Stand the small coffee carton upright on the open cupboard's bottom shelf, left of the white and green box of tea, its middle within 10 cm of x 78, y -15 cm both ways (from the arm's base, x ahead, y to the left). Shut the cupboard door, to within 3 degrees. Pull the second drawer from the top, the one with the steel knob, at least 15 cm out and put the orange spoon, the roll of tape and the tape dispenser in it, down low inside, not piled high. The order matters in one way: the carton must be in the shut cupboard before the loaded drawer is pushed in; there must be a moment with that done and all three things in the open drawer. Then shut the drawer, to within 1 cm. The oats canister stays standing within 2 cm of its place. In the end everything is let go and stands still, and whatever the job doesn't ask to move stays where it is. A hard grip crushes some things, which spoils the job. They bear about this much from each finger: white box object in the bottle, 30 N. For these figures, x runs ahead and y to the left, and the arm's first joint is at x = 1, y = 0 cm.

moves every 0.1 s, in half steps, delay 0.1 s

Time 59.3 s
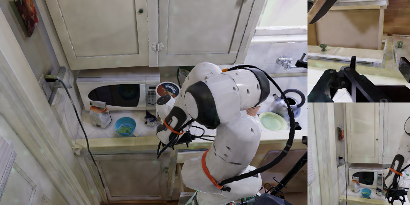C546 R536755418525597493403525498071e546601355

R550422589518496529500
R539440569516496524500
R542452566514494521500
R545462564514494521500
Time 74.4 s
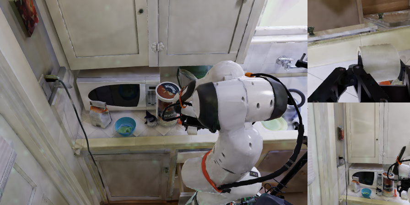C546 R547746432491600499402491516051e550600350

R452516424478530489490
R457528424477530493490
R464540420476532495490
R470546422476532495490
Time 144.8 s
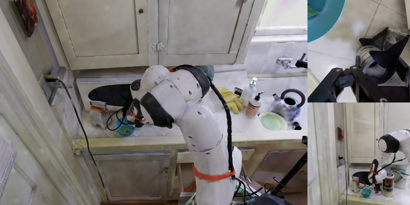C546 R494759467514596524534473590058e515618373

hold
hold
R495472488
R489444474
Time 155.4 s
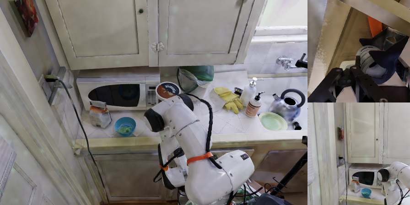C546 R561841405532595495458518589058e516681411

hold
R499498502500500500515
R500498500500500500515
R500500500500500500515
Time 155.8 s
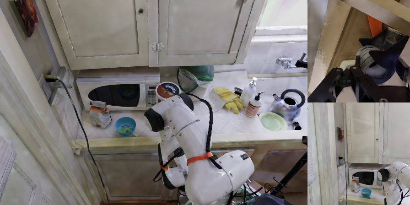C546 R561841405532595495459518589063e516681411

R500500500500500500509
hold
hold
hold
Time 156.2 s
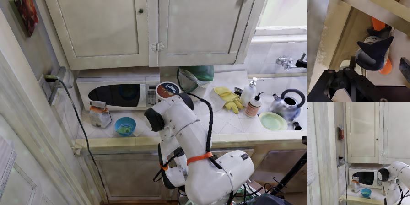C546 R561841405532595495459518589072e515679410

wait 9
R502462492500492494500
R504420487499484489500
R483388482499486496500
R457368483501492504500
R429366484501500517500
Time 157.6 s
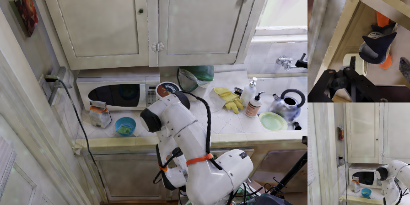C546 R559832404534594498452519586072e512672407

R414368486501504525500
R408370486502496528500
R409370489504488526500
R415368490506476523500
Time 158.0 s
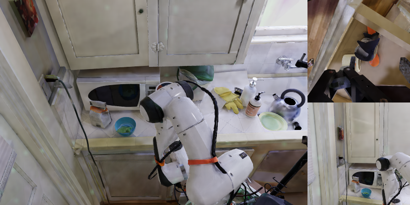C546 R546816403524597500449512585072e513653403

R418368489507468519500
R418366487507460517500
R418364487510458516500
R443398489507468511500
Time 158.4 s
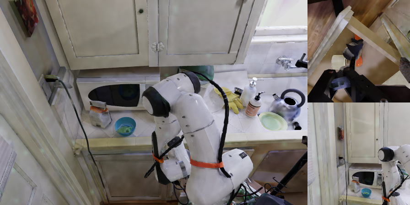C546 R534799402514599507434504575072e515636395

R467432492505482506500
R489462495501492503500
R501484498
R506494500
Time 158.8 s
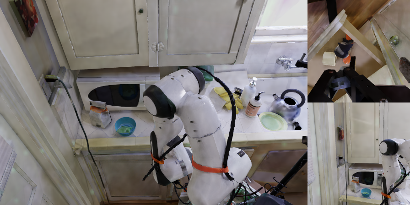C546 R529791401511599511428500569072e516627387

R504496501
R504498501
R503496503
R503496503
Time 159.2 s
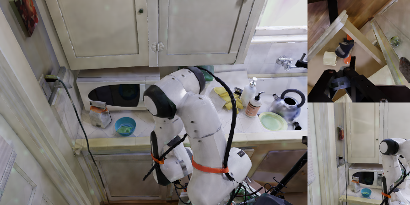C546 R529791401511599510427501569072e517626387

R503498503
R503498503
hold
hold
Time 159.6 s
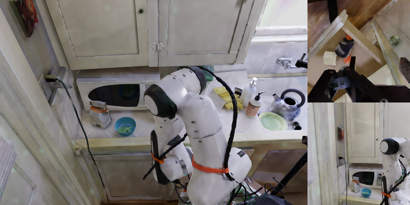C546 R529791401511599510428501569072e517626387

hold
hold
hold
hold
R484488503490488505460
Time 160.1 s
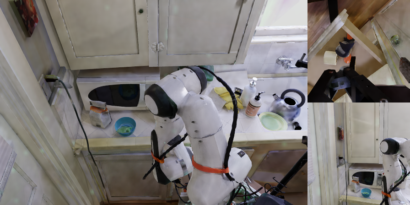C546 R530790401511599510428501569072e519625387

R471476506477478512460
R456464514467470517460
R449454524464466520460
R449446528464464520460
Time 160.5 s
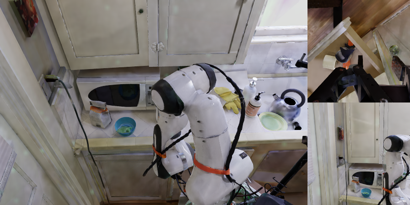C546 R525788400505600496420506560042e528619385

R450448526462464520460
R449456516464462514467
R445468508464458508477
R443492489473458492486
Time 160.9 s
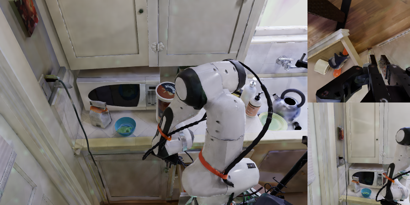C546 R520780403500597477410510543005e541612382

R440514471480460477495
R447536456495468463500
R453554448504476453500
R464568447514482450500
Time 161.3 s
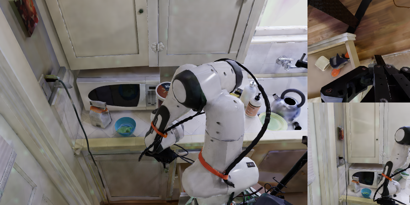C546 R514780397518594472406525523000e535613381

R474574448520488448500
R483578455525490447500
R486580458529492446500
R487580462531492447500
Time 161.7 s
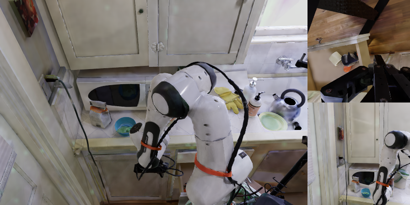C546 R512787388543589482413546519000e518620379

R488582463533492447500
R488584465533490447500
R490586465535490448500
R492590466535488448500
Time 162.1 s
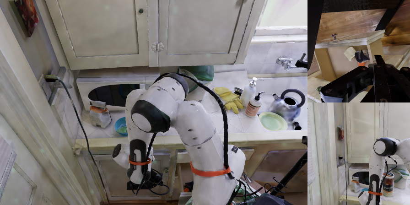C546 R511794380565576495426564522000e501631373

R496594465537486449500
R507602464537486449500
R516610461536484451500
R515596473528488465500
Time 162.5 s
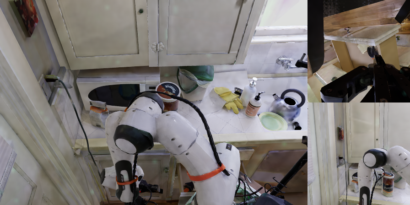C546 R512802373582557510443577527000e486646366

R528598477523490474500
R543596484519490479500
R556594488519488481500
R547578491517490486500
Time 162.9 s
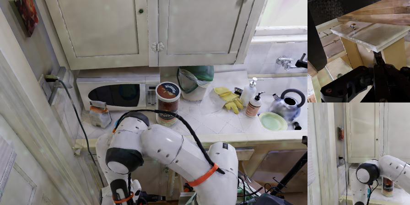C546 R517812369587545517452583529000e478662360

R555576498513488493500
R563574507510486501500
R573576514506486506500
R565568514506486508500
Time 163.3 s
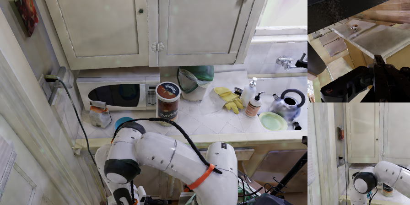C546 R526819369588542521454584528000e476672358

R572566512503486509500
R576568511503486511500
R584570512502484513500
R573562508503486511500
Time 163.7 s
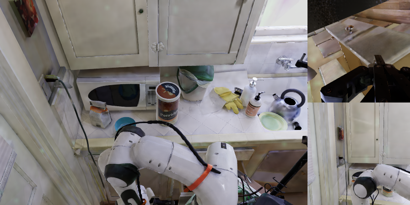C546 R536826370586545524450583525000e476677357

R563552532503484511500
R552544556503480511500
R539538562505480512500
R529528574505480510500
